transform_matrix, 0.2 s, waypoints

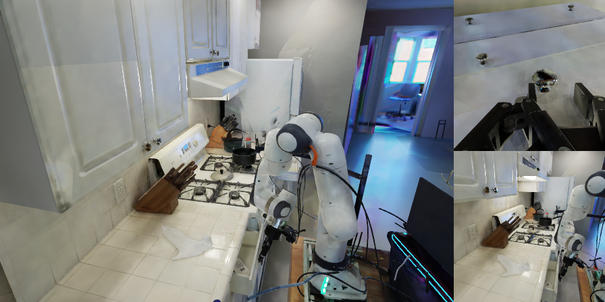R 275 -86 -107, 30 35 -89, 0 93 37, 46. Camera 174 876 816, 25 -90 -37, -96 -27 0
matrix: -0.953 -0.003 0.302 0.275 0.109 0.929 0.354 -0.086 -0.281 0.370 -0.885 -0.107; gripper: 0.046

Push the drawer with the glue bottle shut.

matrix: -0.911 -0.014 0.413 0.326 0.136 0.934 0.331 -0.086 -0.390 0.358 -0.848 -0.133
